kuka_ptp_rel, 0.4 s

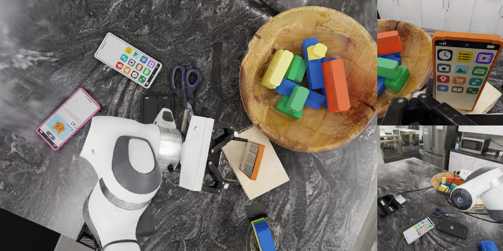R joints 24 6 12 -122 -49 83 -43, 445 67 169, 4 -89 -45, -100 -6 2, 88. Camera 499 204 972, -1 -1 -100, 25 -97 0

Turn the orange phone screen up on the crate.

PTP_REL {A1 0.77, A2 2.60, A3 -0.10, A4 0.78, A5 -1.32, A6 -2.04, A7 1.46}
GRIP(88.2)
